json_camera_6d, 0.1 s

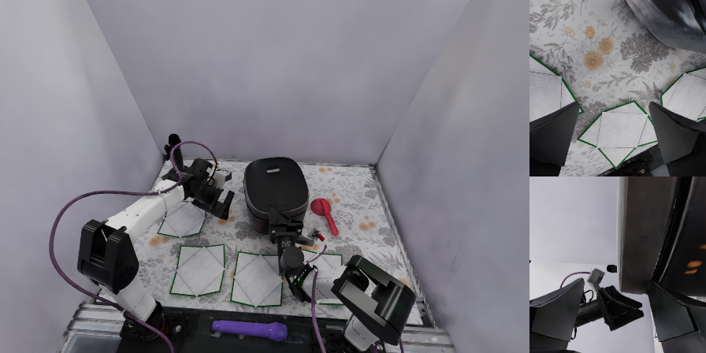R 30 131 751, -2 -80 60, 0 60 80, 80. L -180 131 827, 34 36 87, 84 30 -45, 92. Camera 850, 1 -66 -75
{"right": {"position": [0.030, 0.131, 0.751], "rotation": [1.000, -0.018, 0.011, 0.002, 0.602, 0.798], "gripper": 0.080}, "left": {"position": [-0.180, 0.131, 0.827], "rotation": [0.421, -0.883, 0.206, 0.841, 0.295, -0.454], "gripper": 0.092}}

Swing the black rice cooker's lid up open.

{"right": {"position": [0.029, 0.128, 0.757], "rotation": [1.000, -0.029, 0.008, 0.011, 0.603, 0.797], "gripper": 0.080}, "left": {"position": [-0.180, 0.131, 0.826], "rotation": [0.421, -0.883, 0.205, 0.841, 0.295, -0.454], "gripper": 0.092}}
